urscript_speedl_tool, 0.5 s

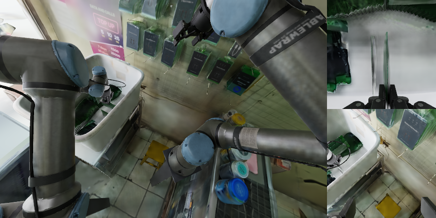R 129 227 515, -20 88 43, 92 2 40, 88. L -298 828 613, 0 100 -1, 42 0 91, 9. Camera 663, 15 80 59, 98 -19 0

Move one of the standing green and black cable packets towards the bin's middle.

speedl(in_tool([0.000, 0.000, 0.000, 0.00, 0.00, 0.00]), a=5) # right
rq_move(0) # right
speedl(in_tool([0.003, 0.028, 0.047, 0.00, 0.00, 0.00]), a=5) # left
rq_move(254) # left
